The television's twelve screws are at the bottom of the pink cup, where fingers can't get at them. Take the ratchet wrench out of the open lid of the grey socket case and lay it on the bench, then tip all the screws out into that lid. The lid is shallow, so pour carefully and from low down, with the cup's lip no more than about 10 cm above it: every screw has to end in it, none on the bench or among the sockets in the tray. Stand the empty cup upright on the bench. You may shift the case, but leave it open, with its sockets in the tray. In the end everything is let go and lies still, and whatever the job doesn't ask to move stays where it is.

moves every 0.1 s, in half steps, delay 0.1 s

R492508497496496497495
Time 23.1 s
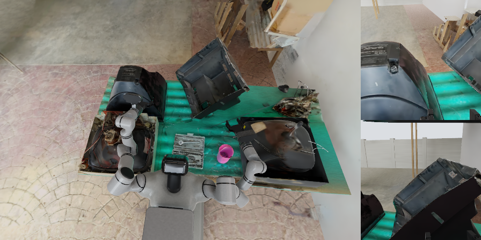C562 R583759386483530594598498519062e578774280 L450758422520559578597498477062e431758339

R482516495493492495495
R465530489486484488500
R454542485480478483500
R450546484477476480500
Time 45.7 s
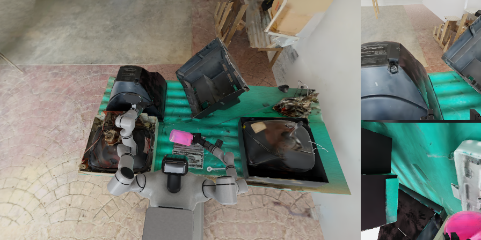C562 R522822392432528567461564434006e577774288 L450758422520559578597498477062e431758339

R496494499
R494494499
R496496499
R496496499
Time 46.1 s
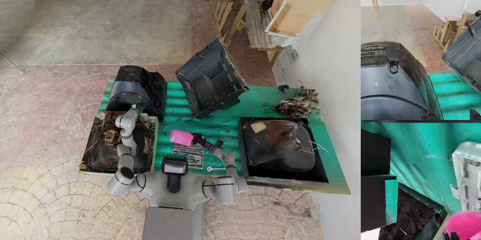C562 R522822392431527567460563434006e577774289 L450758422520559578597498477062e431758339

hold
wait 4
R507490497503498494495
R511482492506496489495
R527470482513492478495
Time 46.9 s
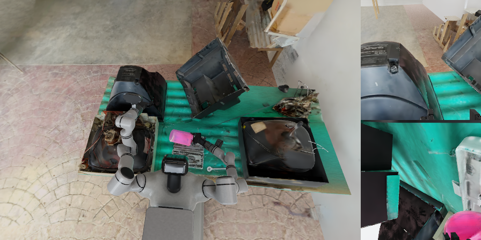C562 R521819391430526566462565434006e578774288 L450758422520559578597498477062e431758339

R538464473517490470495
R545460472519488468495
R545466470519486466495
R543470470521486467495
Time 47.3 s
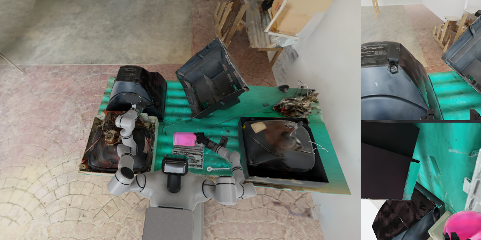C562 R527811387430531564481579441006e586769282 L450758422520559578597498477062e431758339

R541470470521486467495
R543472472521486469495
R540472474521486467495
R538476475521488469495
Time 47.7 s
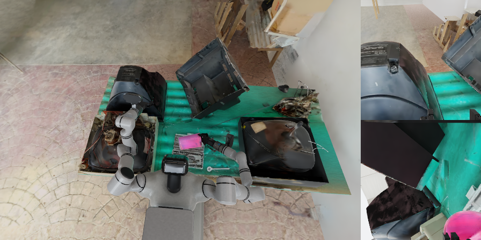C562 R535804381431536562505589454006e594764277 L450758422520559578597498477062e431758339

R538476475523486469495
R538480477521486469495
R534480477521486469495
R534482477523486469495
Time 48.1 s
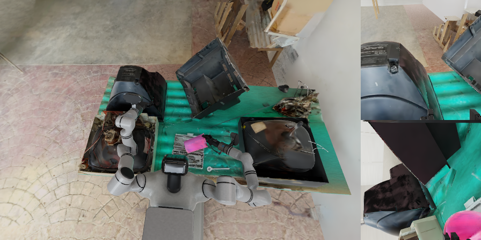C562 R541798377433541562529591471006e598759272 L450758422520559578597498477062e431758339

R536486477521486469495
R535488479521488471495
R535488479523486469495
R534492477521486471495
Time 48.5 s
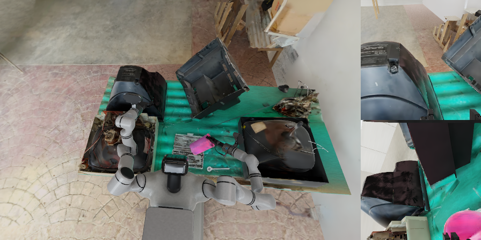C562 R548794373436545562551586491006e600755267 L450758422520559578597498477062e431758339

R532494474521488471495
R532498472521488469495
R534500473521488469495
R535504471521488469495
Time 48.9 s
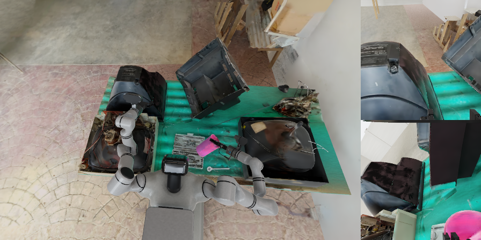C562 R554793368440548564568573510006e600752261 L450758422520559578597498477062e431758339

R533508469521488471495
R533512467519488470495
R531514466519488470495
R530520464519488468495e471510463
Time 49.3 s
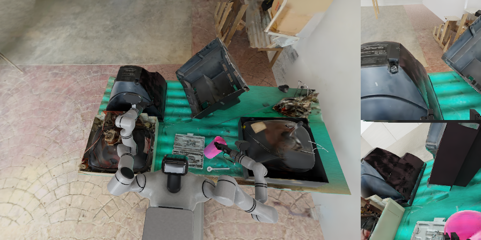C562 R560794362444551566581552528006e598752254 L450758422520559578597498477062e431758339

R530524464519490468495e465512462
R528530464517490470495
R528536464517488470495
R525542469515488470495
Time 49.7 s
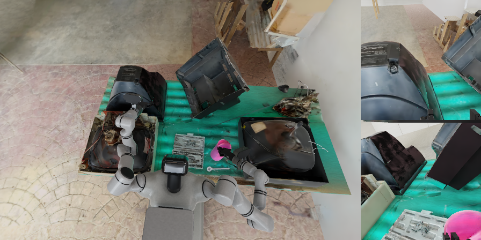C562 R566799355450553568587527542006e592753247 L450758422520559578597498477062e431758339

R520542475512492472495
R511530483509494481495
R505526491504496486495
R505526495504496488495
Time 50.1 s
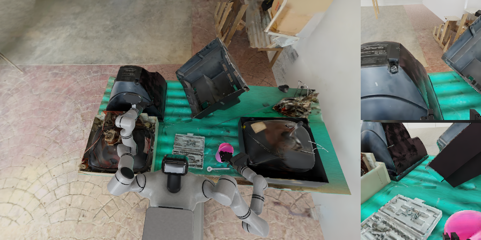C562 R569806350455556570587508549006e586755243 L450758422520559578597498477062e431758339

R505526495504496488495
R505522497503498490495
R502514498501500494495
R502514498
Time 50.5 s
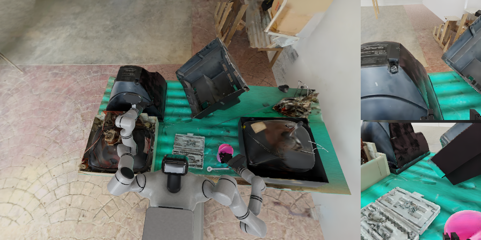C562 R570810350457557570585500552006e584756243 L450758422520559578597498477062e431758339

R502516500
R500518500
R500516502
R500510500
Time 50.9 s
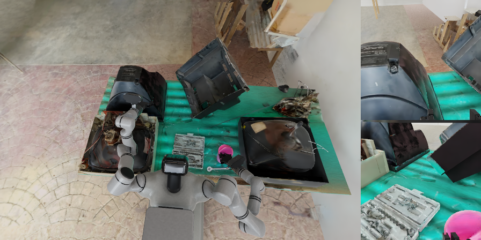C562 R570813349458558570586500552006e583757243 L450758422520559578597498477062e431758339

R502504500
hold
hold
R502500500500500500523
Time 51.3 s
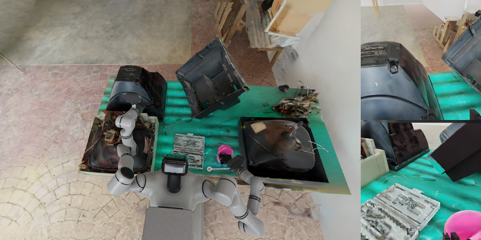C562 R570813349458558570586500552006e583758243 L450758422520559578597498477062e431758339

R502500500500500500523
R500502500500500500519
hold
hold
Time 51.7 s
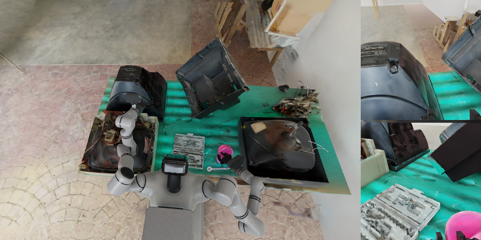C562 R570813349458557570586500552027e583758243 L450758422520559578597498477062e431758339

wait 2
R505490493
R510478485
R519456470
R523440457
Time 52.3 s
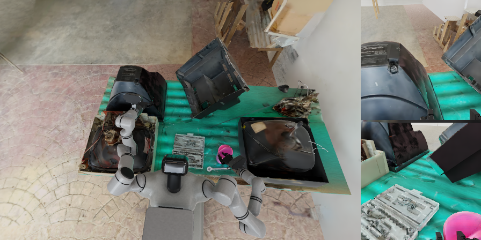C562 R571810348458557570586500552028e583756242 L450758422520559578597498477062e431758339

R528432450
R528434448
R517462468
R504488486
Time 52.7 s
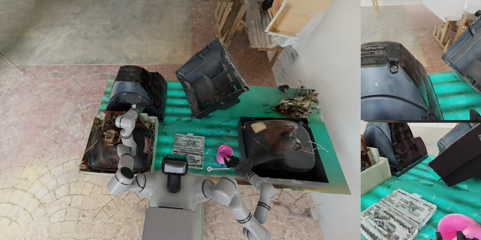C562 R577798339458557570586500551028e584748236 L450758422520559578597498477062e431758339

R496498497
R498500498
hold
hold
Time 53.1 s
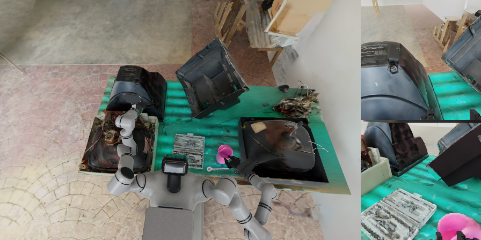C562 R577797338458557570586500552028e584746235 L450758422520559578597498477062e431758339

hold
hold
hold
hold
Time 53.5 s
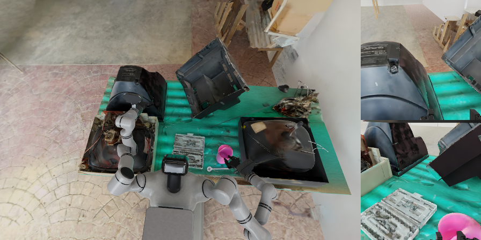C562 R577797338457557570586500552028e584746235 L450758422520559578597498477062e431758339

hold
hold
hold
hold
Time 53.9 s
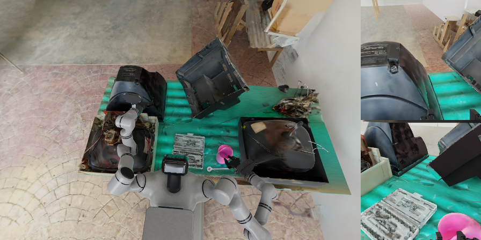C562 R577797338458557570586500552028e584746235 L450758422520559578597498477062e431758339

hold
hold
hold
hold
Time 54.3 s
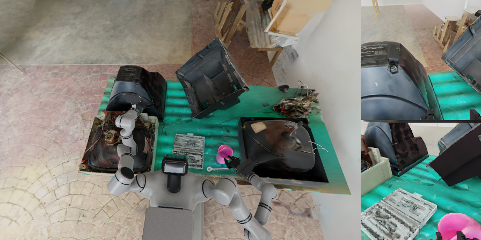C562 R577797338458557570586500552028e584746235 L450758422520559578597498477062e431758339

done
